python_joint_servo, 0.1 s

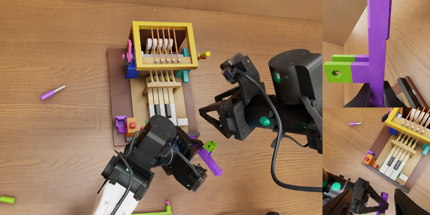R joints 32 93 117 -83 -14 4, 287 -25 358, 31 47 -83, 57 -79 -24, 50. L joints -34 75 41 -1 40 82, 231 -44 197, 15 -89 -43, -58 27 -76, 13. Camera 140 206 860, 27 -23 -93, -6 -97 23
right.servo_j([0.561, 1.626, 2.045, -1.455, -0.240, 0.072])
right.gripper.move(0.050)
left.servo_j([-0.597, 1.301, 0.723, -0.023, 0.700, 1.432])
left.gripper.move(0.013)

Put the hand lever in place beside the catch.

right.servo_j([0.574, 1.632, 1.993, -1.428, -0.203, 0.088])
right.gripper.move(0.051)
left.servo_j([-0.475, 1.327, 0.690, -0.014, 0.869, 1.101])
left.gripper.move(0.000)
